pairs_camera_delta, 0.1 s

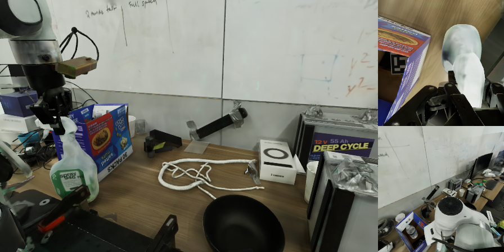R -345 5 510, 1 90 43, 8 43 -90, 29. Camera 416, -3 -94 -34

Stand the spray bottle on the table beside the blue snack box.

position x=-6 y=+2 z=+12 rotation rx=+2.3 ry=-1.0 rz=-0.5 grip=-29
